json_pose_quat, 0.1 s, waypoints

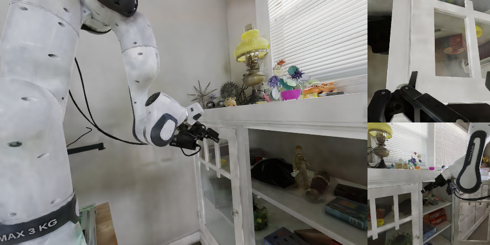R 564 99 -148, 81 13 -57, -16 99 0, 89. Camera 108 -422 -7, 52 85 -7, 85 -53 -9
{"arm": {"position": [0.564, 0.099, -0.148], "rotation": [0.460, -0.071, 0.884, 0.037], "gripper": 0.089}}

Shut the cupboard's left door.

{"arm": {"position": [0.567, 0.099, -0.149], "rotation": [0.459, -0.070, 0.885, 0.033]}}
